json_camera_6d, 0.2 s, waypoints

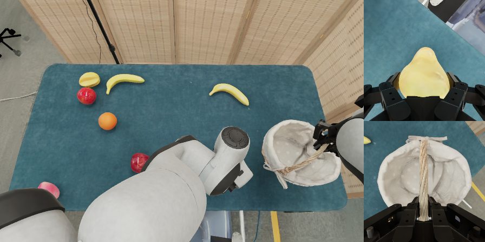R 392 71 545, -1 37 93, 71 66 -25, 7. L 144 216 754, 4 54 84, -79 53 -30, 72. Camera 851, 1 -36 -93
{"right": {"position": [0.392, 0.071, 0.545], "rotation": [0.700, -0.661, 0.270, 0.714, 0.655, -0.247], "gripper": 0.007}, "left": {"position": [0.144, 0.216, 0.754], "rotation": [0.611, 0.655, -0.445, -0.791, 0.532, -0.304], "gripper": 0.072}}

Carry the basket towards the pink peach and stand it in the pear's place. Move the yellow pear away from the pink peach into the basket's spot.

{"right": {"position": [0.392, 0.069, 0.546], "rotation": [0.701, -0.660, 0.270, 0.713, 0.656, -0.248], "gripper": 0.000}, "left": {"position": [0.154, 0.221, 0.778], "rotation": [0.635, 0.637, -0.437, -0.771, 0.553, -0.316], "gripper": 0.033}}
